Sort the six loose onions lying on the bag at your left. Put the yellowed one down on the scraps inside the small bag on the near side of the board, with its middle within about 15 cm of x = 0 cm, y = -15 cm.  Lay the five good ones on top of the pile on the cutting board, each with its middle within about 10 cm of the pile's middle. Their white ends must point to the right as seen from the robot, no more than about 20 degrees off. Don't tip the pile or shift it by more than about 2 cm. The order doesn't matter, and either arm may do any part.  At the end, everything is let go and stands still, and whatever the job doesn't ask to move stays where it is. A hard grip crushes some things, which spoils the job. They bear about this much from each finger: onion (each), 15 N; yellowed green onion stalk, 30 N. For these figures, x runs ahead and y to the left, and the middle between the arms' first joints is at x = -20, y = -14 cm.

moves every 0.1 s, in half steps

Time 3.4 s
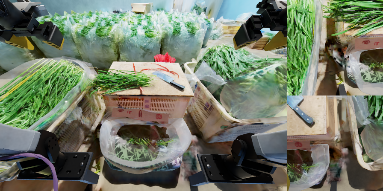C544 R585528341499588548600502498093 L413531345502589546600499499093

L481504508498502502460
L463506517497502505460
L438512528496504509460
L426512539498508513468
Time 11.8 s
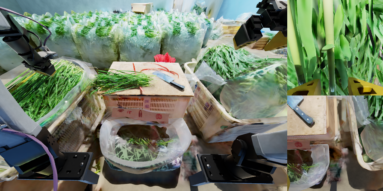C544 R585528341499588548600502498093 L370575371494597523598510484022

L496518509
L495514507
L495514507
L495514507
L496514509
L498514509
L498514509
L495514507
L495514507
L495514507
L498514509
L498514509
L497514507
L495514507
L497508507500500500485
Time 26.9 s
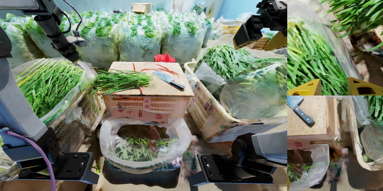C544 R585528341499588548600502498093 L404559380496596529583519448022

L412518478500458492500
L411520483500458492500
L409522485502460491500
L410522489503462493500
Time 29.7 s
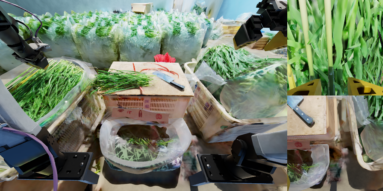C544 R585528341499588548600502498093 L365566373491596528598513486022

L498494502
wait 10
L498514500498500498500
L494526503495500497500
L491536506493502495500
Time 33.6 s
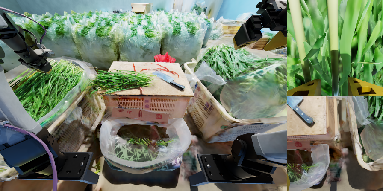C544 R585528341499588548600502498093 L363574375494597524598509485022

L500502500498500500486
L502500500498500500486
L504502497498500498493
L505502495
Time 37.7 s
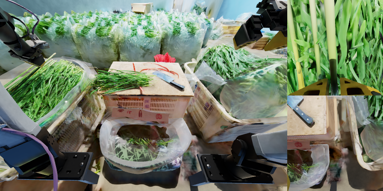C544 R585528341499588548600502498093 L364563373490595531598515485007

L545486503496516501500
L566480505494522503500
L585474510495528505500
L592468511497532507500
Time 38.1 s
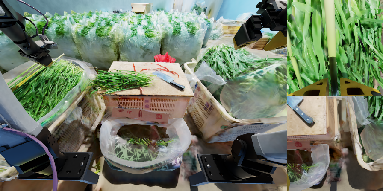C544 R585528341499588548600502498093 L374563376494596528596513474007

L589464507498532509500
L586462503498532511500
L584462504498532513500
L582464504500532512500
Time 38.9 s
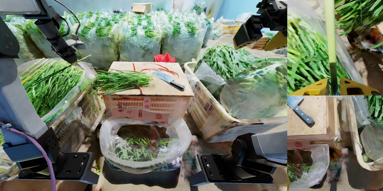C544 R585528341499588548600502498093 L404563382500597523580514441007

L578472515503534514500
L575478520503534514500
L575492520501534514500
L574506522498534513500
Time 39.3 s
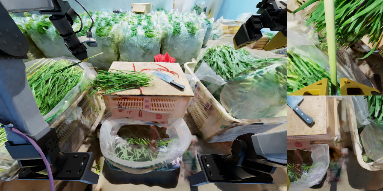C544 R585528341499588548600502498093 L418560385502597525567518428007

L572516523496534513500
L572520525496534513500
L574518526497536515500
L572516525499534515500
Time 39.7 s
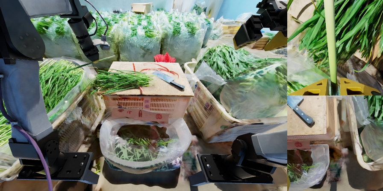C544 R585528341499588548600502498093 L432563389503597523552519416007

L572520525499534515500
L572524523498534513500
L570526525500534512500
L572530525500534510500
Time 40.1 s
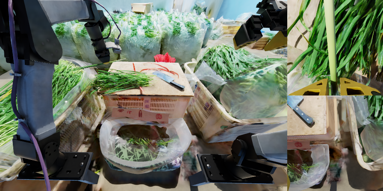C544 R585528341499588548600502498093 L445567392504597522535520408007

L572534525500534510500
L570534527502534508500
L570538523501532506500
L568542523501532506500
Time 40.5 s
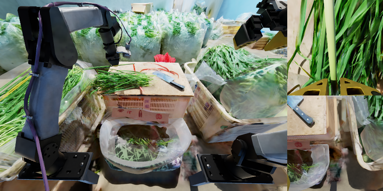C544 R585528341499588548600502498093 L457573396506598521519520404007

L568546525503532506500
L566546524503530504500
L549536519502524502500
L540532519504516501500
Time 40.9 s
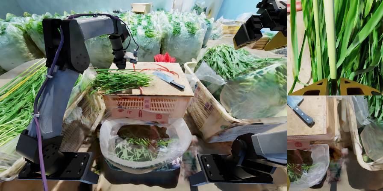C544 R585528341499588548600502498093 L465580397506598519505518402007

L536526519506510499500
L536526519506506499500
L534524520506506499500
L531522522508504498500
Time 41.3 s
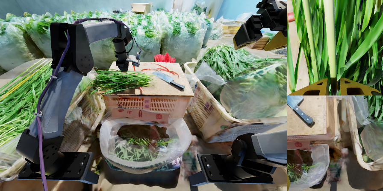C544 R585528341499588548600502498093 L469584397506598517502517401007

L527518521508502498500
L525516522508502498500
L524520520508500498500
L522518520508500498500
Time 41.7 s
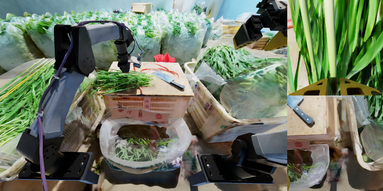C544 R585528341499588548600502498093 L471586398507598518501518402007

L520518519508500498500
L518522517
L515524513
L512524510
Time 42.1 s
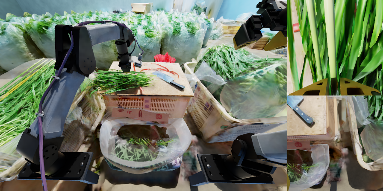C544 R585528341499588548600502498093 L472586399507598520501520402007

L512524508
L510522508
L510520508502498500516
L510520508502498500516
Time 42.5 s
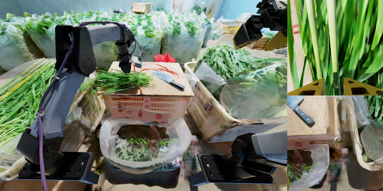C544 R585528341499588548600502498093 L472587400508598520501520402017

L509518506500498500509
L505514503
L503506504
L499494504
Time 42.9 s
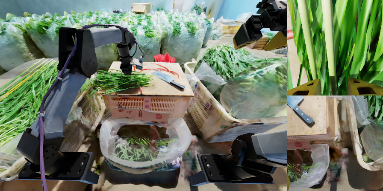C544 R585528341499588548600502498093 L473590399507598519501519402022

L499492504
L499494504
L499494504
L499494504
L499494504
L499494504
L499494504
L498494502
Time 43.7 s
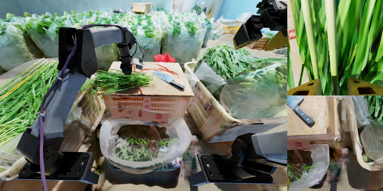C544 R585528341499588548600502498093 L473589400508598520501520402022

L498496502
hold
hold
L491484494
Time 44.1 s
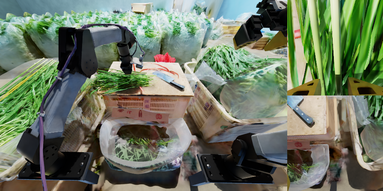C544 R585528341499588548600502498093 L474589401508597521502521402022

L484466489
L453438477498490500500
L425418462496480499500
L403412450495470497500
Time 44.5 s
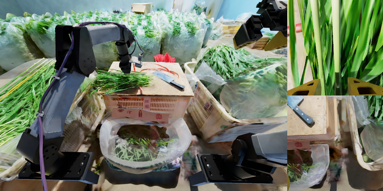C544 R585528341499588548600502498093 L470586399507598520505520402022

L393400452499464494500
L400404456501462494500
L408420459501464494500
L412440454499464494500
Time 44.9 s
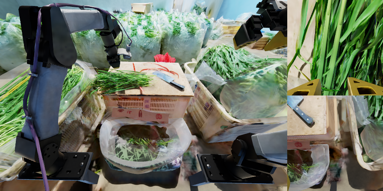C544 R585528341499588548600502498093 L455575396506597523524521405022

L410452448497464494500
L409448453498462492500
L408444459502462491500
L410444458504462491500
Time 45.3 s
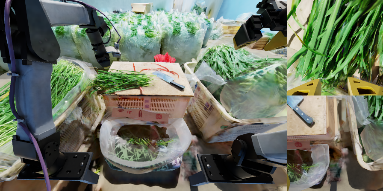C544 R585528341499588548600502498093 L440571391503598521542518411022

L412450456504462491500
L416452457504462491500
L417454461506462491500
L417456461506462491500
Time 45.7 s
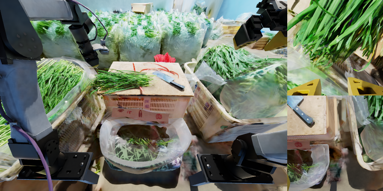C544 R585528341499588548600502498093 L426568386500598521559517421022

L415460462506462491500
L417460463508462490500
L419462463508462490500
L419464463510464490500
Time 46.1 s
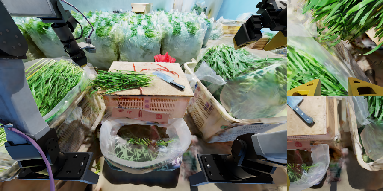C544 R585528341499588548600502498093 L411566382497598522574517435022

L422464466510464490500
L422466466512464489500
L423468470512466489500
L425470470512466489500
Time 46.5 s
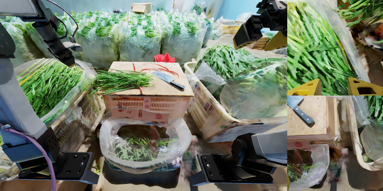C544 R585528341499588548600502498093 L395565379494597522585516451022

L425470472514466489500
L426472474515468491500
L426472478515468491500
L425474480515470493500
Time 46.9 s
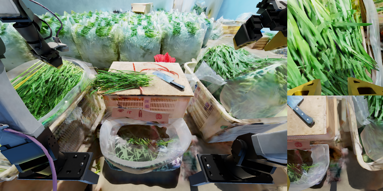C544 R585528341499588548600502498093 L381565374492597523593515468022

L424478484515470493500
L425480492517472493500
L449482500515480495500
L456494505511488494500
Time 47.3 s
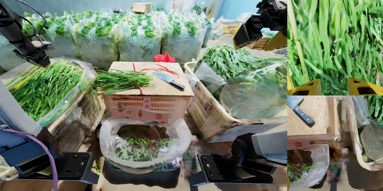C544 R585528341499588548600502498093 L369563371488596525597516482022

L463502507509494494500
L461504508509496494500
L462502501507496495500
L476496505507500495500
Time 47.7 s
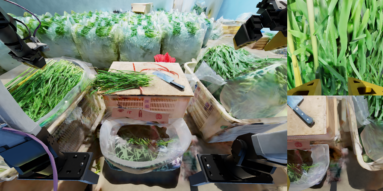C544 R585528341499588548600502498093 L363564371488596525598516487022

L483494507507504497500
L489496504507506495500
L486500503505506495500
L484500501505506495500
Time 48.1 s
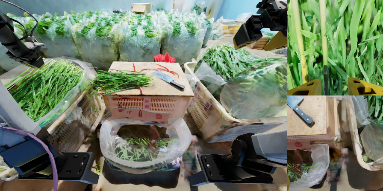C544 R585528341499588548600502498093 L360565372488596526598516488022

L484500501505506495500
L486500501505506495500
L490498502505506495500
L496498501503506495500
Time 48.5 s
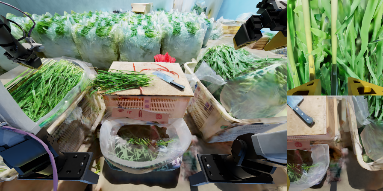C544 R585528341499588548600502498093 L357565372488596527598516489022

L502498502503508495500
L504496501503508495500
L506496499503506495500
L506496499503506495500
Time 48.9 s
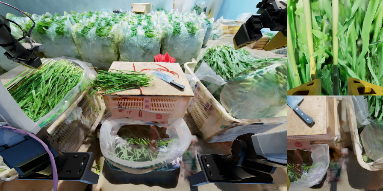C544 R585528341499588548600502498093 L357565372488596527598515487022

L504498497503506495500
L504498497
L504498497
L504498497
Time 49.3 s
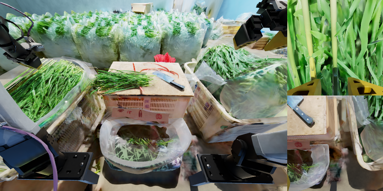C544 R585528341499588548600502498093 L357565372491595529598514486022

L504500497
L504498497
L502500498
L501500496
L500514500496500499500
L499526504493500497500
L497534507493500495500
L498534509493500495500
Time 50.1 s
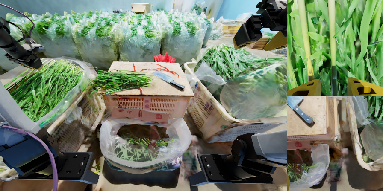C544 R585528341499588548600502498093 L357567373492596527598512485022

L498532509493500497500
L496522511
L496520511496500499500
L496520511
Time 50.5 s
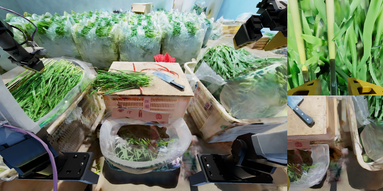C544 R585528341499588548600502498093 L357570373493596526598511485022

L496524511
L498524509496500499500
L498522509
L498520509
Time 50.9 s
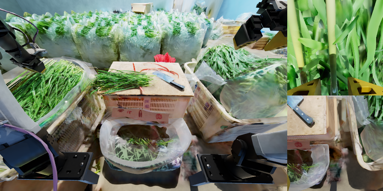C544 R585528341499588548600502498093 L357572373494597524598510485022

L498516509
L497512507
L499510506
L499510506
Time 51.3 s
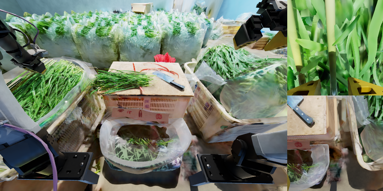C544 R585528341499588548600502498093 L357573373495597524598509485022

L499508506
L497506505
L498506502
L498506500
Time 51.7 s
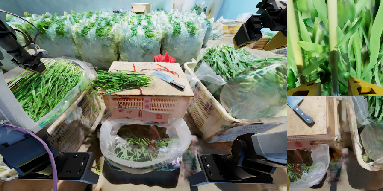C544 R585528341499588548600502498093 L356573374495597524598509485022

L498506500
L498506498
L498506498
L498506498
L498506498
L498506498
L498506498
L498504498498500500485
L500500498498500500485
L502502498498500498494
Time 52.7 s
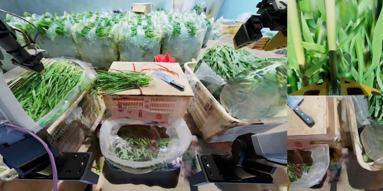C544 R585528341499588548600502498093 L356573374494597524598510485007

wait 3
L503496495500500500500
L503490495
L506470491505500503500
L508452488507500505500
L509440486510500508500
L513428483512500508500
